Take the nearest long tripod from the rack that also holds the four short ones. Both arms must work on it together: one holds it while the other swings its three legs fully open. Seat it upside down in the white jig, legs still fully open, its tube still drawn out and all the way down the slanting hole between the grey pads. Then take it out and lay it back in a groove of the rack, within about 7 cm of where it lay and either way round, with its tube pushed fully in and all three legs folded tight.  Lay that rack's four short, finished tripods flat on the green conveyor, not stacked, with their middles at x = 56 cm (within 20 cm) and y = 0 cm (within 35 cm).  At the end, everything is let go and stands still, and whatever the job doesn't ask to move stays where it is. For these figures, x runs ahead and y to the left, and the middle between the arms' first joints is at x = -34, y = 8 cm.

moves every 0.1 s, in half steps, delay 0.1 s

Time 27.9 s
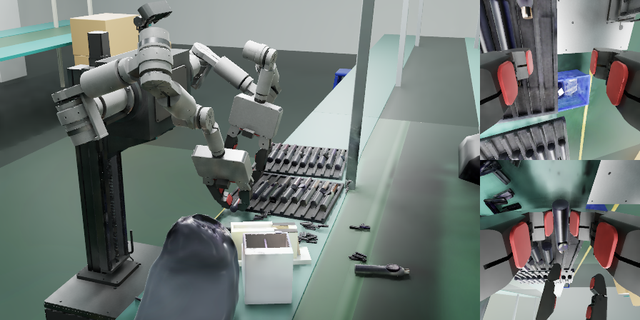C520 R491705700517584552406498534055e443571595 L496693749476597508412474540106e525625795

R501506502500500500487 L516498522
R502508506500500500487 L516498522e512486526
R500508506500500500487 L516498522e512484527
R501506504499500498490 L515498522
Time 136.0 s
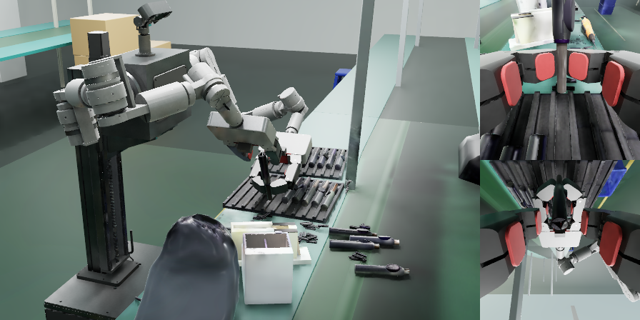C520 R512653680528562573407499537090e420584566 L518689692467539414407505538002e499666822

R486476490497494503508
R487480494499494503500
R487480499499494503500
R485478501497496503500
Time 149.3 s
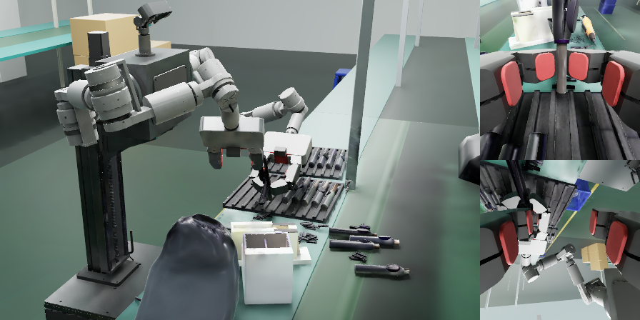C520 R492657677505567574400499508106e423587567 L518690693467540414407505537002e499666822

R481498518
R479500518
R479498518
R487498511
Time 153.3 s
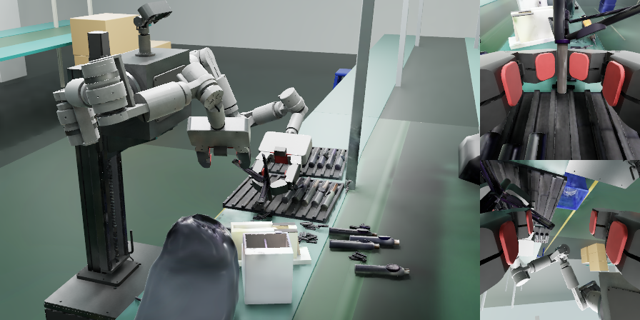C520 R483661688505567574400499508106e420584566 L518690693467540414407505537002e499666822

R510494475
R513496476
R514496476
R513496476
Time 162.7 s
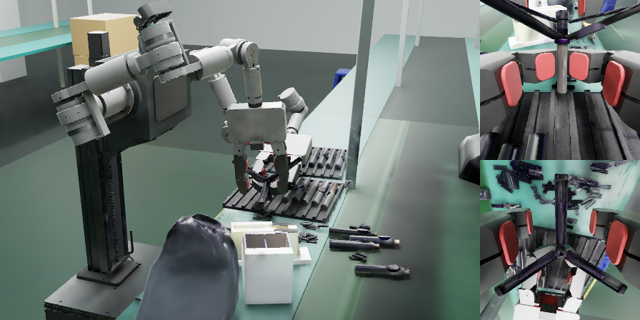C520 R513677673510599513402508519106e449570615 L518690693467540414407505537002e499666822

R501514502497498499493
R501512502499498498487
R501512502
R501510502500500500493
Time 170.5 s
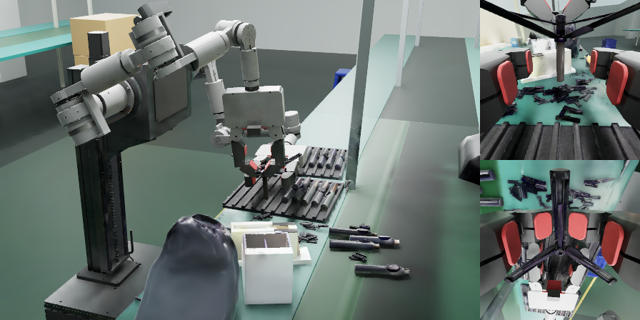C520 R511664666510599511402508518002e446566612 L517678688471505404405512529106e485674819

R500498500 L498500494
L498500494496500501500
L499500496
L499500496496498500500
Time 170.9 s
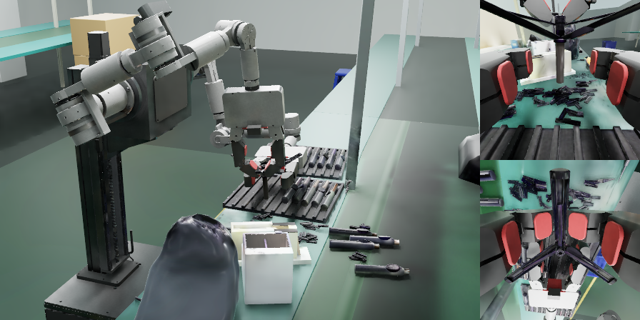C520 R511664666510599511402508518002e446566612 L517678687471503404405512529106e485675818

L500500496
hold
hold
hold
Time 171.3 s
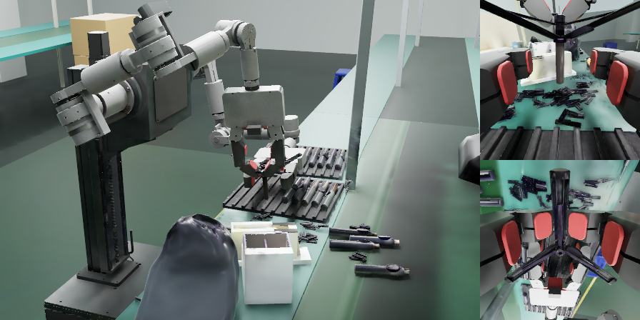C520 R511664666510599511402508518002e446566612 L516678686472501404405513528106e484675818

hold
L497500492500500500493
L497500486501500502493
L497500486499500503492
L498500488498500501487
L498500488500500500487
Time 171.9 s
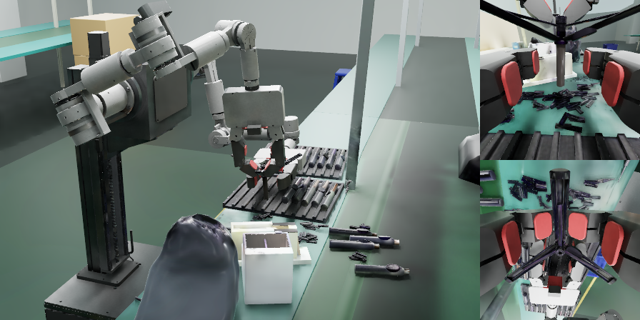C520 R511664666510599511402508518002e446566612 L516678684472500404405512528086e484675816

L498500488500500500493
L498502490500500500507
L497500492500500500487
L498500494500500500487
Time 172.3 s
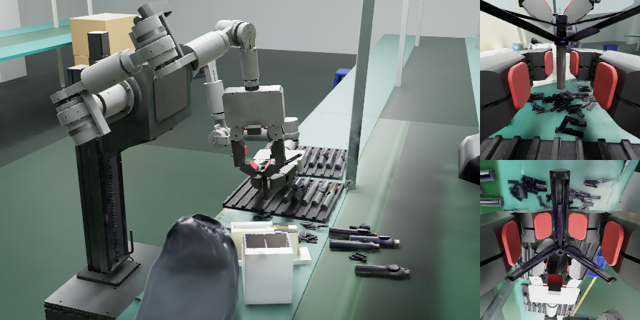C520 R511664666510599511402508518002e446566612 L516678682472500404405512528052e483675815

L499502496500500500487
L499500498500500500487
L499500498500500500487
L500500496500500500495
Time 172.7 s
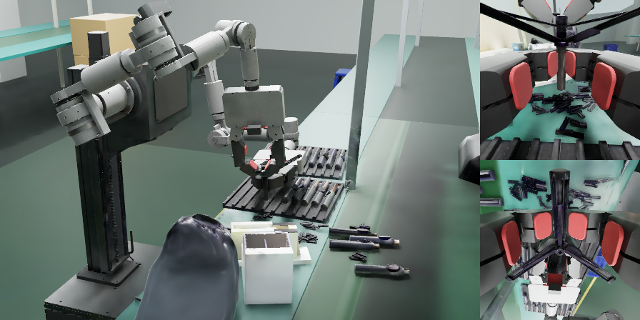C520 R511664666510599511402508518002e446566612 L516678681472500404405512528019e483675815

L500502494500500500487
L499502496500500500496
L499500498
L499500496
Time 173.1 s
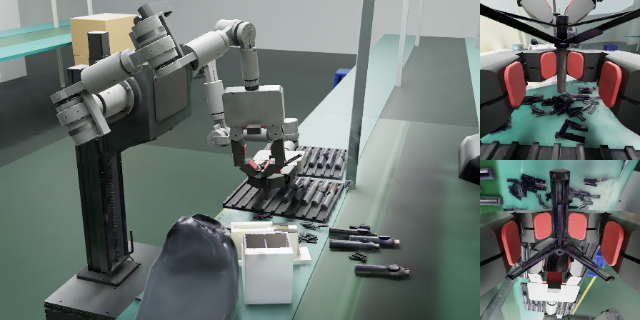C520 R511663667510599512402508518002e446566612 L515677680472499404405512528003e483675814

L498500494
L498500494
L499502496
L499502496
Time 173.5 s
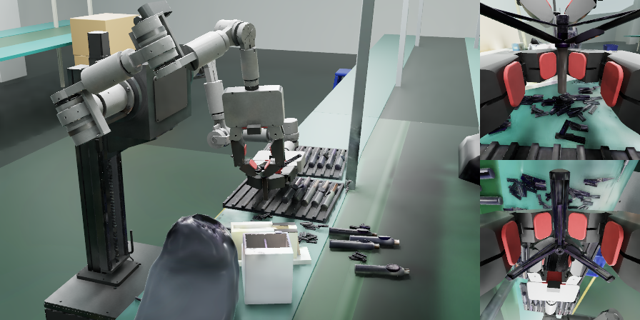C520 R511663667510599511402508518002e446566612 L515678679472500404405512528002e483675813

L500500496
L499500496
L499500496
L499500496
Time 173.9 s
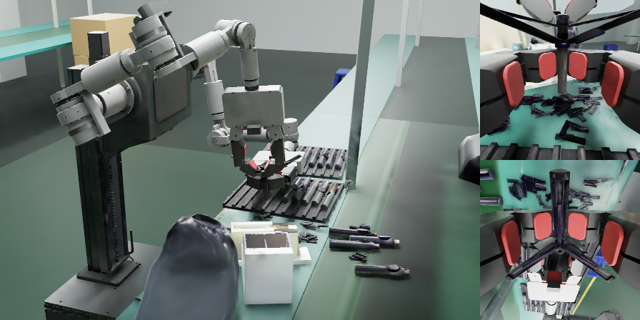C520 R511664666510599511402508518002e446566612 L515678679472500404405512528002e483675813

L499500496
L499500496
hold
hold
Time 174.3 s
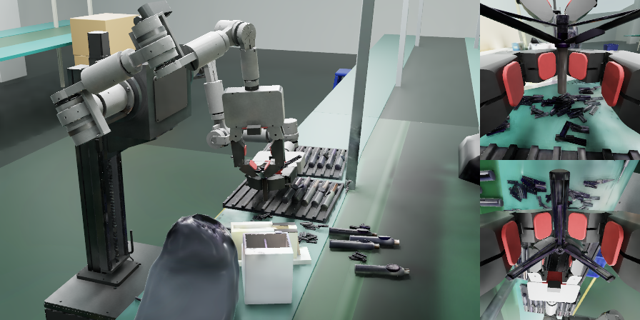C520 R511664666510599511402508518002e446565612 L515678678472500404405512528002e483675813

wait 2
R500496500500500500520
R500494500500500500520
R497490499500500500538
R497488497500500500528
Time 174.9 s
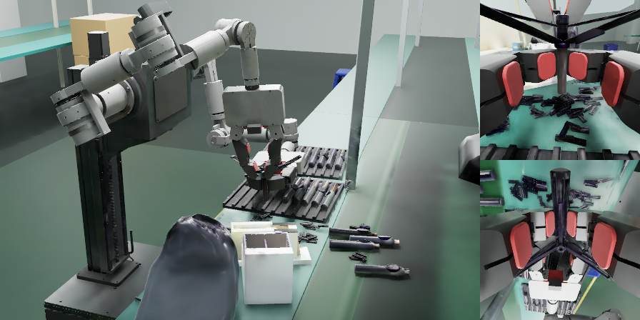C520 R511663666510599511402508518034e446565612 L515678678472500404405512528002e483675813

R499486496500500500539
R497486499500500500533
R497492499498500501536 L501502504510500498498
R500500500496500501526 L503504508520498497498
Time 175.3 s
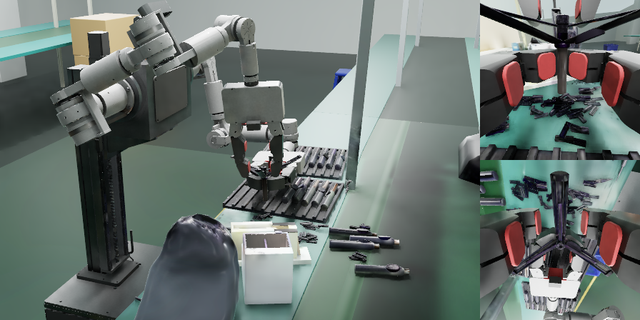C520 R511660666510599511402508519090e446564613 L514678678472501404405511528002e483675813

R500510500494498502509 L503506509526498495498
R503514501495498504500 L502508510528498494498
R502510499 L503506508519498495498
R500510500 L505504507514498497498
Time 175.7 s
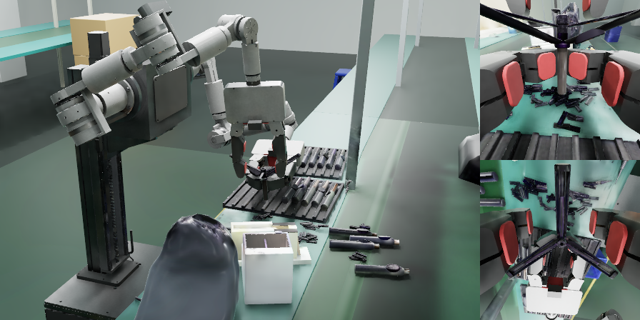C520 R511661666509599509402507518106e447565617 L515679679474518405405510529002e485674816

R501512502496500501500 L502502506514500497498
R502512499 L502502506512500498498
R501510502 L501502504510498498498
R501508502 L501502504510498498498
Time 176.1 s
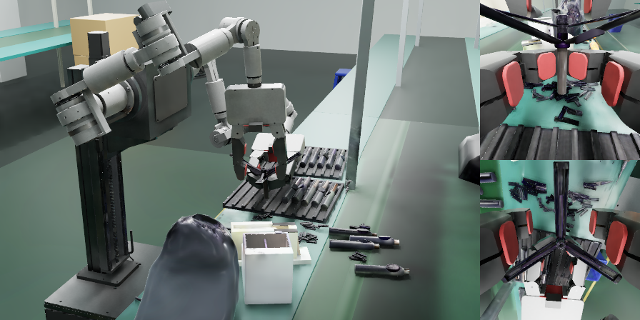C520 R511663667508599507402507518106e448566619 L515679680475527407405509529002e489673817

R500508500498500501500 L501502504508500497498
R500508500e508514510 L503500503508500497498
R500508500e509514507 L501500502506500500498
R502506499 L501500502504500499498
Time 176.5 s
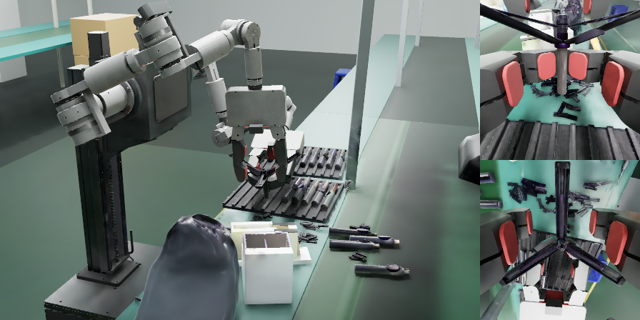C520 R512665667508600506402506518106e449567620 L515679681475533409405508529002e491672817

R501506497499500503500 L501502502504500499498
R502506499 L501500502504500500498
R500506500 L501500502504500500498
R500504500 L503500501504498499498
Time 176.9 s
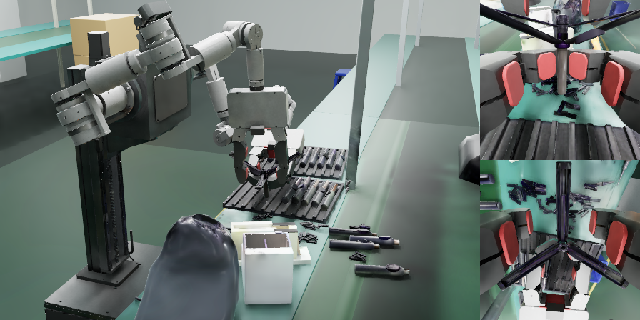C520 R512666667507600506402505518106e450568621 L515679681475535410405508529002e492671816

R500504500
R500506500 L501502502506500500498
R500506500 L501500502506500500498e516490503
R500504500498500501500 L501498502
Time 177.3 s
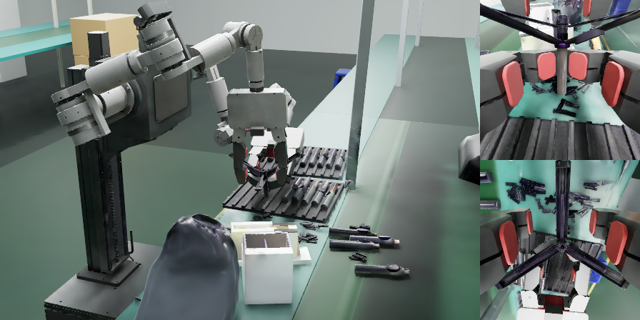C520 R512667667506600506402505518106e450569621 L515680682475537411405507529002e493670816

R502504499e507512508 L501500502504500499498
R502506499 L503500501506500498498
R499504498
hold
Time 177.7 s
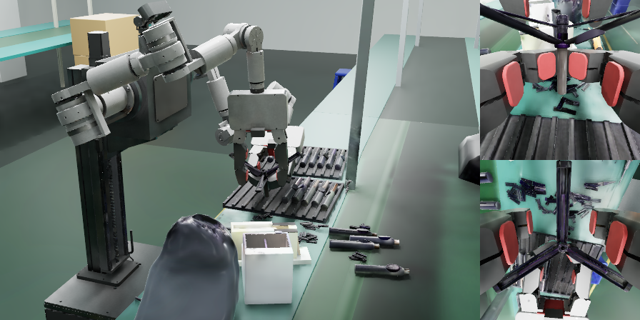C520 R512668667506600505402505518106e451570622 L515680682476540412405507529002e495669817

hold
hold
hold
hold
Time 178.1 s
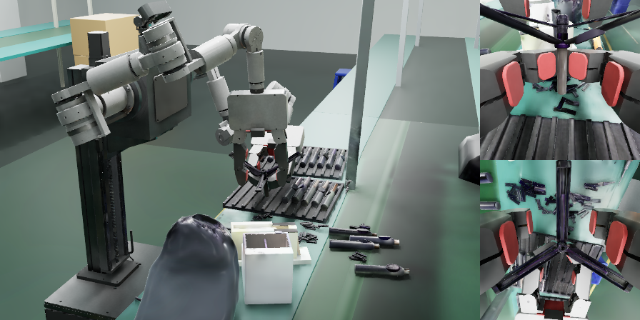C520 R512668667506600505402505518106e451570622 L515680682476540412405507529002e495669816

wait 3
R499506498498500501491
R499512496496500500491
R497512497496500500496
R497510497496500500486
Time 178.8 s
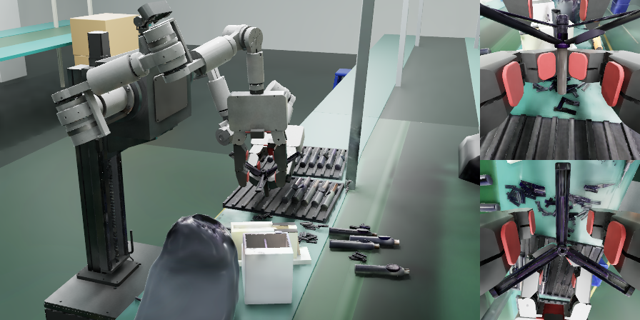C520 R512669666506600503402506518101e451571622 L515680682476541412405507529002e496669816

R499506498497500499506
R499506498500500500483
R499508496500500500491
R499508496500500500516
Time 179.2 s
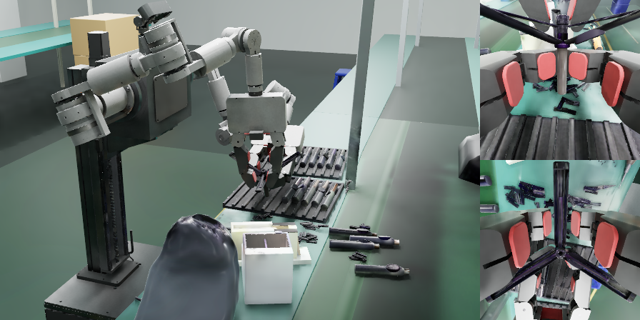C520 R511671666507600502402506517060e451571622 L515680682476541412405507529002e496669816

R499504498500500500490
R500504500500500500483
R500504500500500500483e506512498
R500504500500500500483e506514498
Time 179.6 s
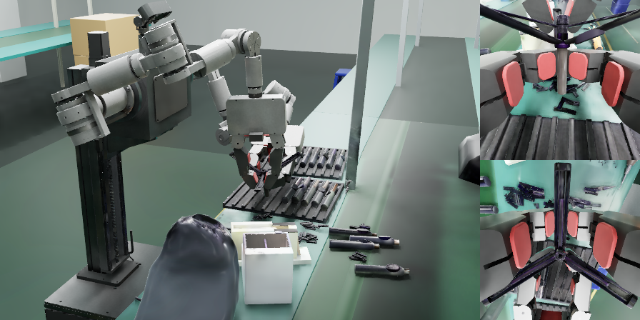C520 R511672666507600501402506517040e451572621 L515680682476541412405507529002e496669816

R500506500500500500483
R500504500500500500489
R502502499500500500493
R502504499500500500496
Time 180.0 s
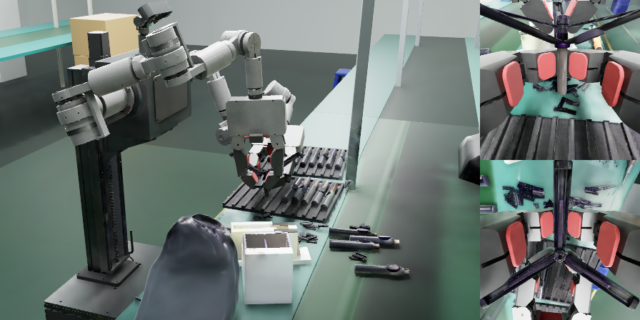C520 R511673666507600502402506517012e452573621 L515680682476541412405507529002e496669816

R500504500
R500504500
R502504499
R502504499
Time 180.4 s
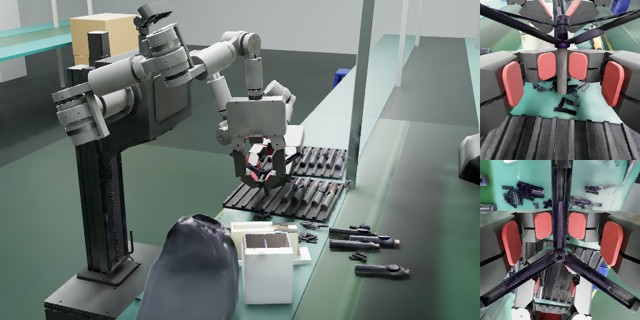C520 R511673666507600502402506517003e452574620 L516679682476541412405507529002e496669816

R500506500
R500506500
hold
R502502499
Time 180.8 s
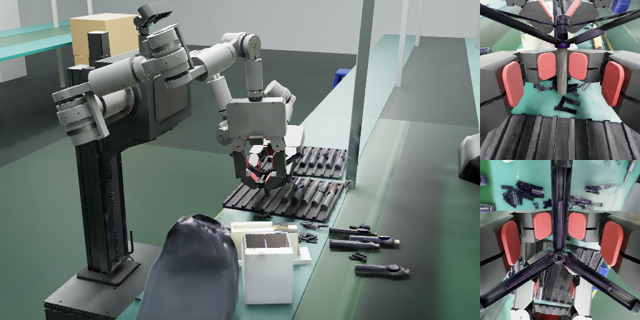C520 R511674666507600502402506517003e452574620 L516680682476541412405507529002e496669816

R502504499
R501504497e506512498
Re504512499
hold
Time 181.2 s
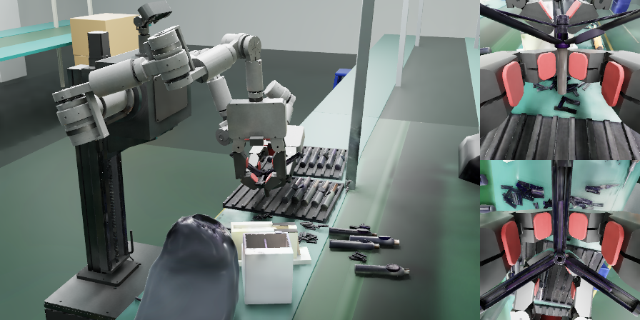C520 R512675666507600502402506517002e453575620 L516680682476541412405507529002e496669816

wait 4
R500502500
R500504500502500499498
R500506500504500500498
R500504500
